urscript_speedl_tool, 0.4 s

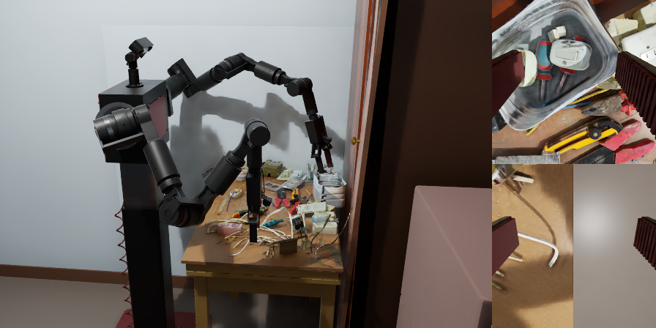R 29 734 1343, 1 100 0, -11 0 -99, 86. L 333 689 1827, 26 95 -16, -55 1 -83, 73. Camera 847, 0 34 94, 100 0 0

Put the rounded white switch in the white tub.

speedl(in_tool([0.000, 0.000, 0.000, 0.00, 0.00, 0.00]), a=5) # right
rq_move(0) # right
speedl(in_tool([-0.028, 0.028, -0.131, 0.00, 0.00, -0.01]), a=5) # left
rq_move(0) # left
